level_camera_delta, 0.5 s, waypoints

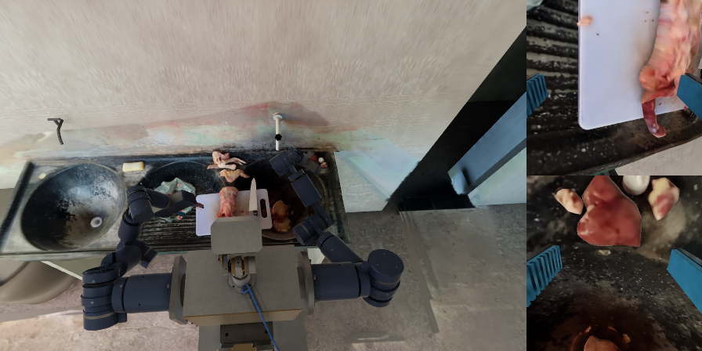R 220 1177 804, 32 85 41, 79 0 -62, 74. L -300 1140 546, 41 89 22, 88 -45 18, 92. Camera 1234, 0 85 53, 100 0 0

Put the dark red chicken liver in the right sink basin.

R500504508500500500499 L500498502501500500500
